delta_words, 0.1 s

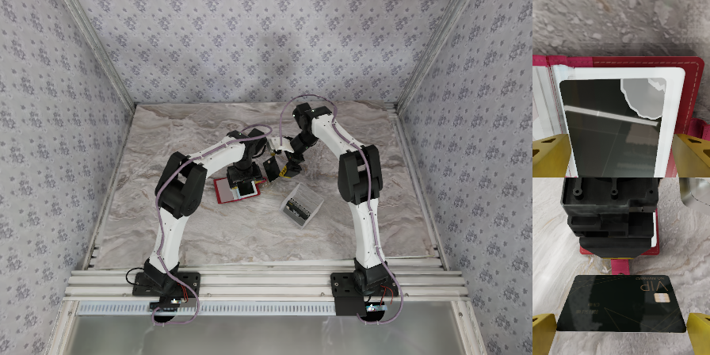R 43 863 555, -63 75 -21, -31 0 95, 84. L -73 932 513, -1 100 0, 96 1 29, 63. Camera 955, 0 87 50, 100 0 0

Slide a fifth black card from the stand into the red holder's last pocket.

R right 0 tipaway 0 close 3 L right 2 up 2 away 2 tipaway 0 close 1
